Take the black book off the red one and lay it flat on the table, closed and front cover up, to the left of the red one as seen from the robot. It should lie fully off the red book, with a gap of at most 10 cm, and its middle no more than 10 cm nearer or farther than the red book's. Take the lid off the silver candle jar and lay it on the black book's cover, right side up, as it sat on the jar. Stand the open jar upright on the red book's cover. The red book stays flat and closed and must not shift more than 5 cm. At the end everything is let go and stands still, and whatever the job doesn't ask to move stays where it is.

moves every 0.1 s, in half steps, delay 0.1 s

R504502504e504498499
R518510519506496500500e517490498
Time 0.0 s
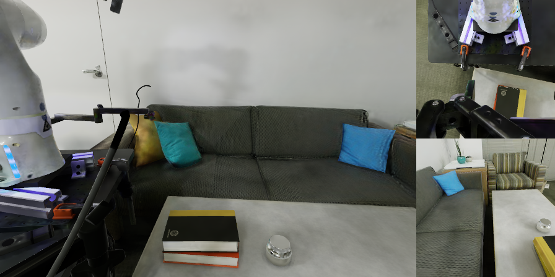C519 R442475394468594488489508599089e349410377

R537520542514492500500e540480495
R559534571524488502500e567466495
R580548598532486505500e596456494
R597562620538484508500e627448498
R611576640542486510500e656446504
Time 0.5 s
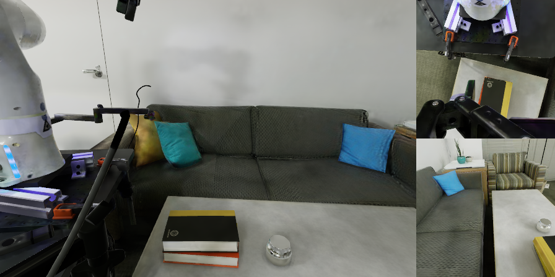C519 R450480404470595497484498599089e356407377

R622590654545488510500e679450514
R629608664545492510500e699460529
R633628669542498510500e713474543
R632650667538504508500e719494559
R628674657531508506500e720514578
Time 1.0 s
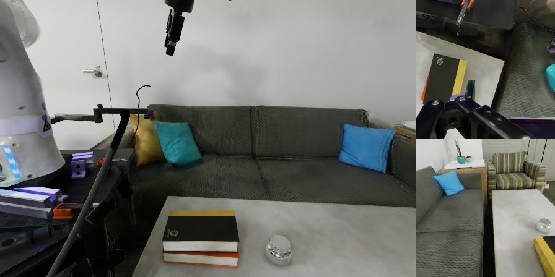C519 R471499432468592521480471594089e384400380

R621698639523514503500e714538594
R612720617514518500500e704560607
R598736592506520497500e687580615
R585746563497520494500e667598623
R570748533489520491500e644610625
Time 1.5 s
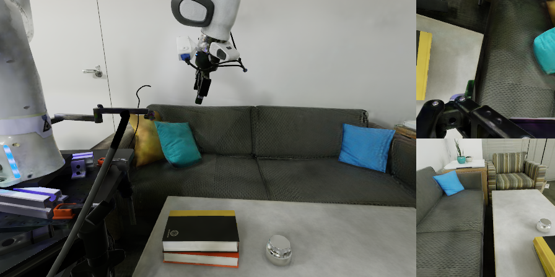C519 R489537455472589536490461591089e418406395

R558742506483518488500e621618622
R544728483478516485500e598622614
R535706464476512484500e577618604
R527678455476510484500e556610591
R524644452478506485500e539596576
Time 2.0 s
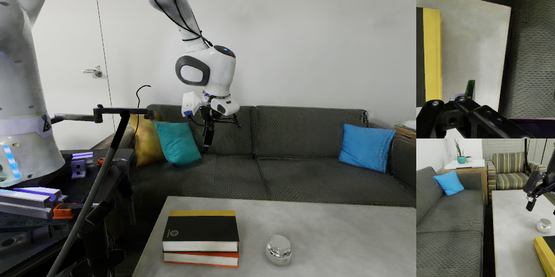C519 R495584452483595526499474597089e439426416

R521608458482504487500e527578560
R519570471488502490500e515554541
R517536486493500493500e506532524
R517514495497500494500
R514502500
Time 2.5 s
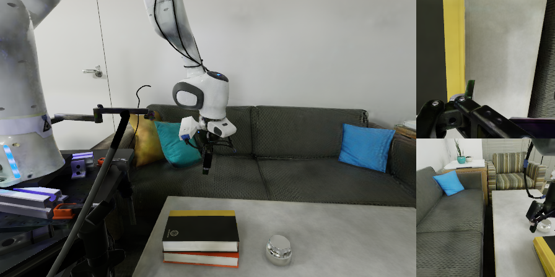C519 R496598447488598517500483598089e444437424

R511498500
R510498499
R507500499
R507500499
hold
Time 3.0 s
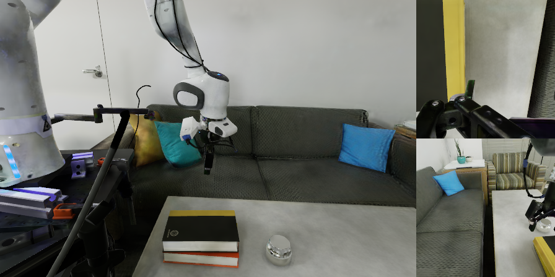C519 R497598447489598517500483598089e444438424

hold
hold
hold
hold
hold
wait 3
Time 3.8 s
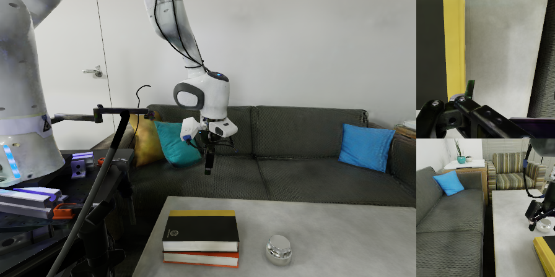C519 R498598447490598517500483598089e444439425

R496526504504500504500
R493552510507498507500
R488578514511498512500
R487596518514498514500
R488602522518498516500
R491602525519498517500
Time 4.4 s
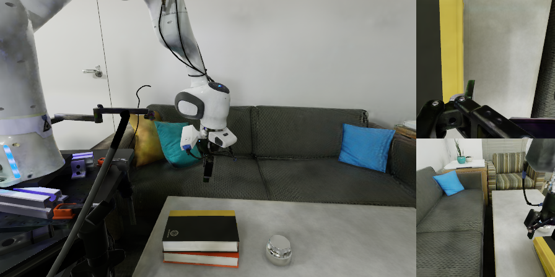C519 R495608447486597519499480598089e448445425

R492600527521498516500
R495598530521500516500
R494598531521500516500
R493598534521500516500
R493596534521500516500
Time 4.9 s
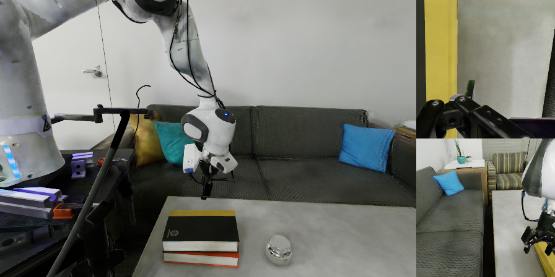C519 R493626449477594527499472596089e457462423

R495594532521500516500
R498566521517500512500
R503538511514502509500
R504510504510502507500
R504490502508502506500
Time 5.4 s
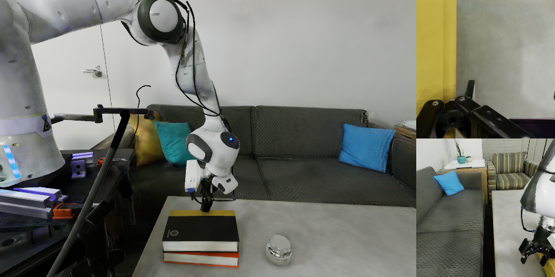C519 R492639451471590533500466594089e461476420

R500488494507500504500
R497486491507500504500
R496484487506500506500
R496482482504500504500
R495484474504500504500
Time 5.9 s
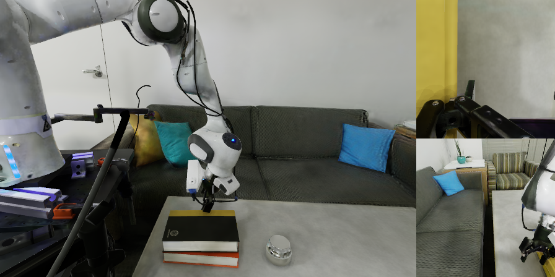C519 R492639451471589534501464593089e462476419

R497484467
R497484462
R494484456
R493486443
R489486430
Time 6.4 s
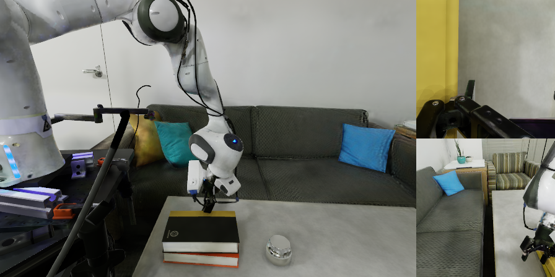C519 R493639449471589536501463593089e462476418

R488488420
R485488412
R484488410
R481488410
R481488427
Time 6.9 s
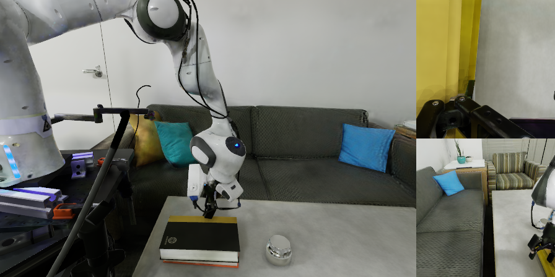C519 R494638441471588537501462593089e464475413

R479488446
R480488461
R480488470
R479488473
R479488473
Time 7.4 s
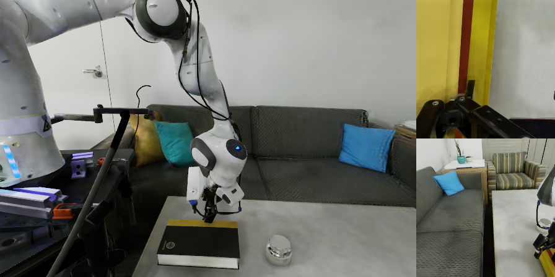C519 R494638436471588537501462592089e465473411

R482460476501500504500
R485434484507500504500
R492410491511500503500
R499392499516500502500
R500404480523500501500
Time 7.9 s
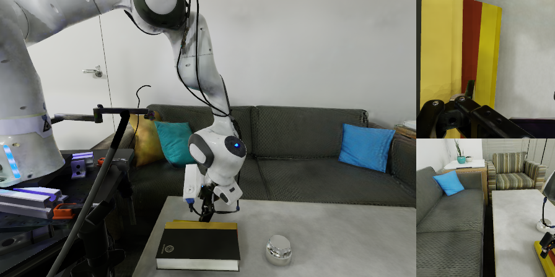C519 R492632431470588538501461592089e466468408

R501420463530500499500
R501444443534500501500
R503462434537502501500
R507472432535502499500
R512478434535502499500
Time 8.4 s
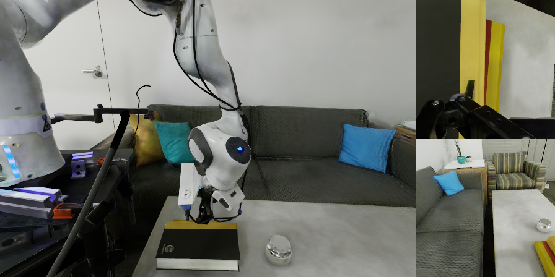C519 R490622416469580552502446584089e468460392

R514482437534500498500
R516486438534498498500
R519492435534498498500
R523498434534498498500
R524502430533498497500
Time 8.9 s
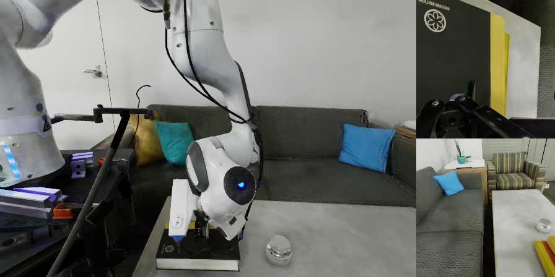C519 R488618399470568567503431572089e469462375

R526504428531498498500
R526506426531498498500
R527508424533496499500
R529530434534496498500
R528552443534496498500
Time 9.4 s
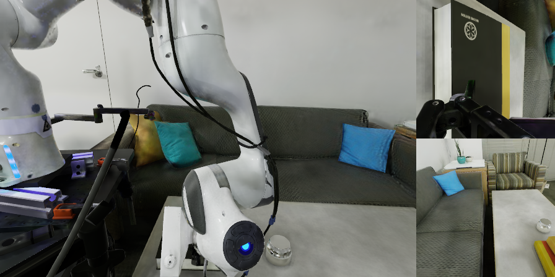C519 R487616384471556577503420559089e468469361

R528574468528496498500
R524586491521496499500
R524584508516494499500
R528564518513494499500
R529550519510494499500
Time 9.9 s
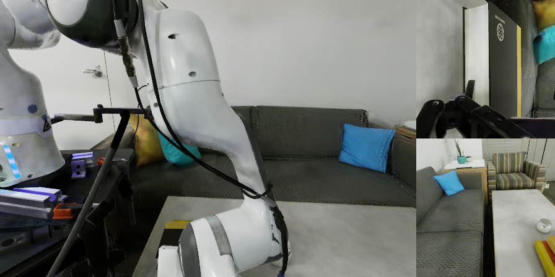C519 R487626376472546585503412548089e466486351

R531540515510496499500
R529532511509496497500
R528530509507498499500
R527528511508498500500
R525526512508498500500
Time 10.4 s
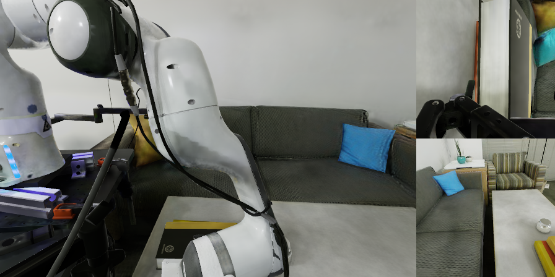C519 R488633377471543585501411546089e464495351

R525526512508498500500
R524522513507500502500
R524516513
R522510512
R522506512
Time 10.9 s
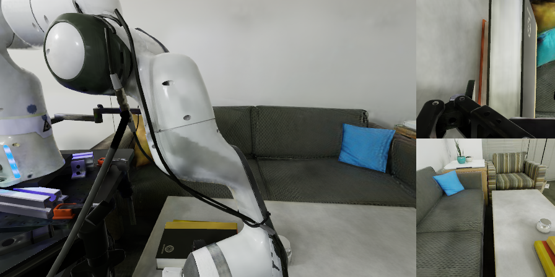C519 R488636377471541586500410543089e463501350

R524502513
R524502513
R522502509
R520504503
R513502499
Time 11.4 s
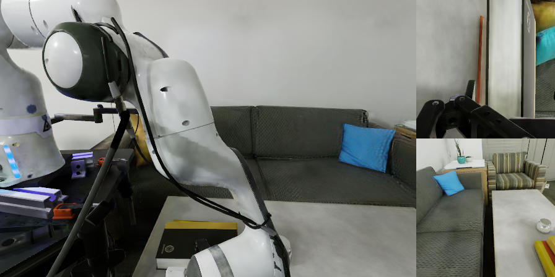C519 R490636379470539587501409542089e462503350

R509500497
R503500497
hold
hold
hold
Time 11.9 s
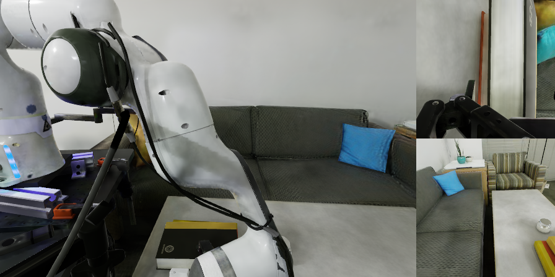C519 R491637378471540587501409542089e461505350

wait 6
R498504518
R496512534
R496518548
R497526555
R499532557
R501534557493500498500
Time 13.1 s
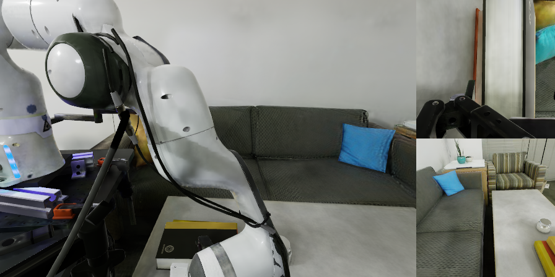C519 R490638386470537588501408540089e462506352

R503526538493502498500
R505518523494502500500
R507512507496504498500
R508510500496506498500
R509510497496506498500
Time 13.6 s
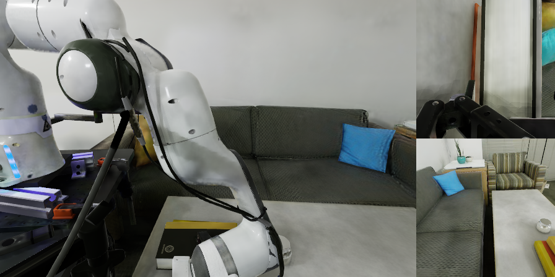C519 R489640391468538587501409540089e463507354

R509510497496506498500
R504508499
R501504499
R499488496497500500488
R497472491497498500488
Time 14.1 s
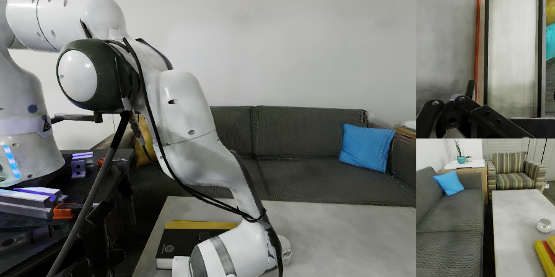C519 R491641391471539587501409542088e463506354

R499456490499498499477
R500442489499498499488
R500440489499498499460
R500436494501496499460
R500436500503496497460
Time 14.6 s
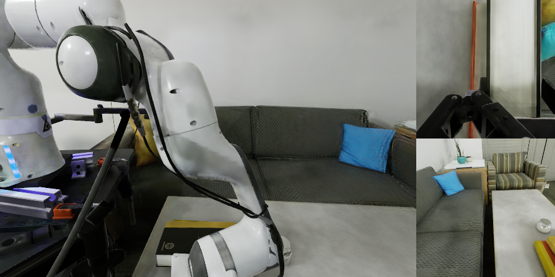C519 R491638389472541587503410543062e464502354

R500436506503496497460
R498438510503496497460
R498438513501496499460
R498434521499496499460
R498432527499496499460e514418512
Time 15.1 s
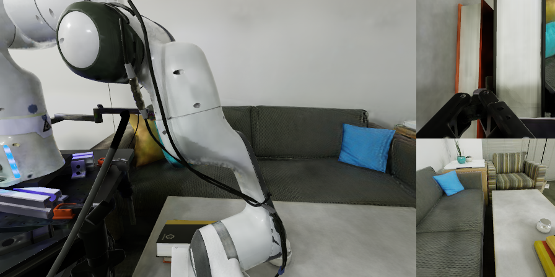C519 R491631389471541587502410543051e465495354

R498426535493496498460e515404519
R499422542492498497460
R498432538493498498460
R496444531497498500460
R497450525503498500460
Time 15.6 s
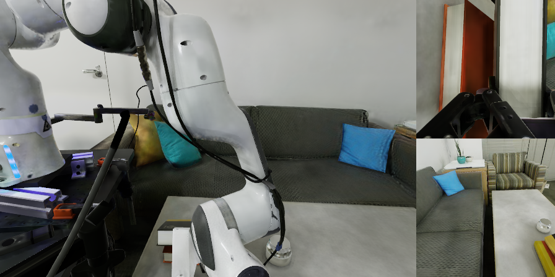C519 R491625392471547583501413549046e468484356

R497454520507498502460
R501460516506500500490
R502464514506500500490
R502466514507500499490
R504472513506500500490
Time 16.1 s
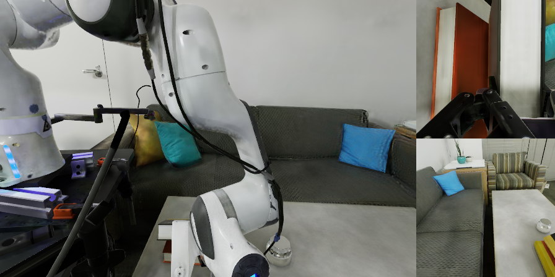C519 R491622394470547583501413549046e468481358

R501480510
R501486504
R501488499
R504488496
R504488496
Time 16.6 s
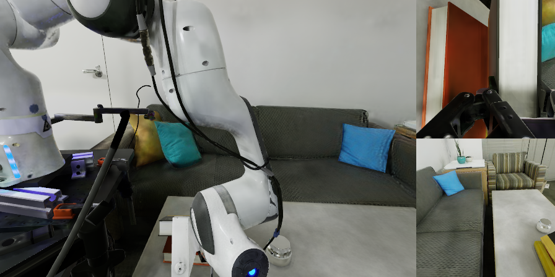C519 R490621395470546584501412548046e468479358

R503490497
R500494497
hold
hold
hold
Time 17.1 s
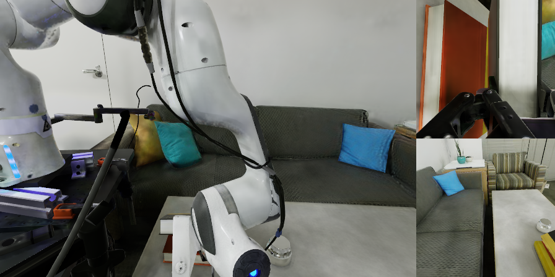C519 R491619395471544585502412547046e468478358

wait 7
R494498525
R487494551497500500490
R483488575
R481486590493504498490
R482480594490504498490
R481478593489504497490
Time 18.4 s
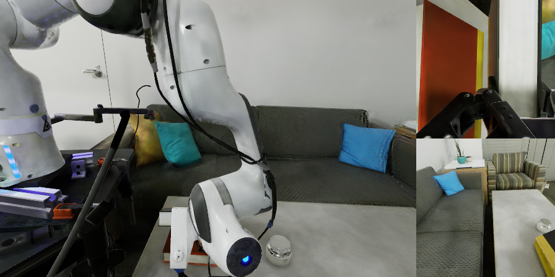C519 R489619405470543585503411546046e469477360

R479474589489504497490
R481474584489506497490
R481474582490506496490
R480476580490506496490
R480480580490504496490
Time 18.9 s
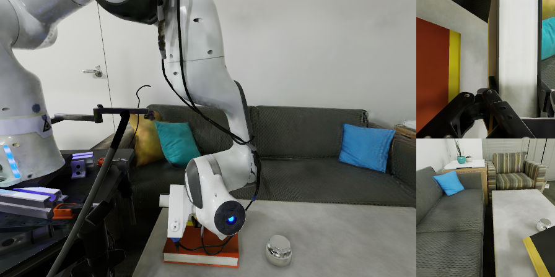C519 R485615425472546584505413549046e470470369

R481484582489504494490
R484494582487504495490
R488504583487504495490
R494522578490504496490
R501536574490502496490
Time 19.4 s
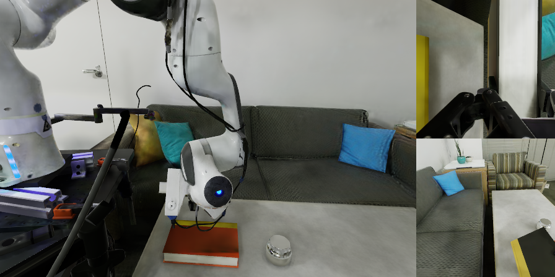C519 R482614440474549583506415552046e470467375

R510556565492502497490
R517576558492504497490
R524592557493504496490
R528600556493506498490
R529592545493506498490
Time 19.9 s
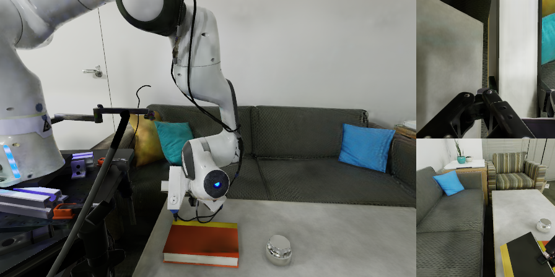C519 R481620451473551582504416554046e471472382

R527582535494506500490
R526568522494506500490
R525558512496506498490
R521544505496506498490
R517534503494504500490
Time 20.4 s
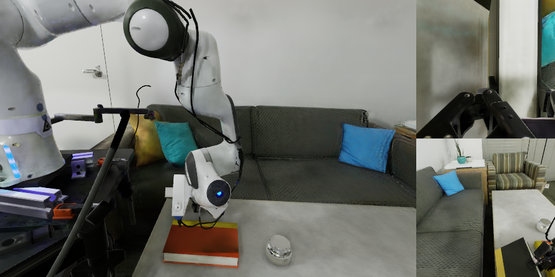C519 R483630456474551582504416554046e471482386

R513526502494504500490
R510522502494504500490
R507532502484504501515
R503544503474504502515
R501554501465504503526
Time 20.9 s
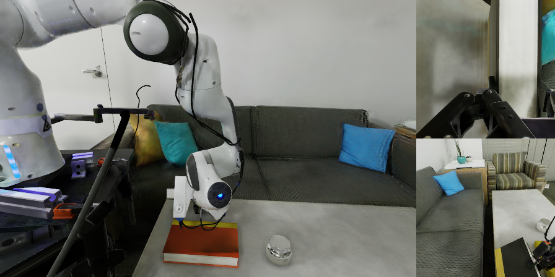C519 R484631457474552582504416554049e471484387

R501562499458502502520
R502564496458502502516
R502562490459500500507
R502550487469502499505
R502550479468502498506
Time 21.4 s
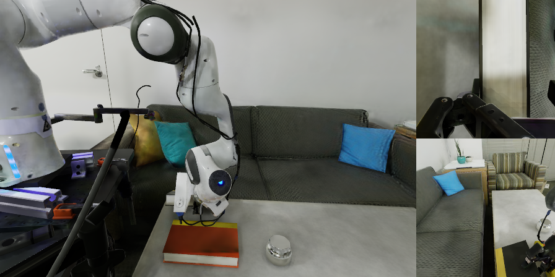C519 R484637458473563572506426567078e470484394

R503546475466502499506
R505546473466502499505
R505546470463502499505
R504544469460502499505
R504544469458502499505
